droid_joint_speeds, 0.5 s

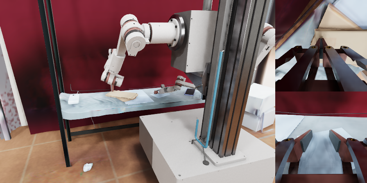R joints 112 -97 -143 -81 -40 59 60, 509 32 16, 90 10 -42, 10 -99 -1, 46. L joints -124 -79 113 -81 -23 109 16, 596 410 46, 0 0 -100, -60 -80 0, 0. Camera -807 569 530, 91 -25 -34, -26 -97 0

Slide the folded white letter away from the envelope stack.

[-0.18, 0.16, -0.04, -0.29, -0.04, 0.06, -0.01, 0.42, 0.03, 0.01, 0.00, -0.04, 0.00, 0.00, -0.01, 1.00]
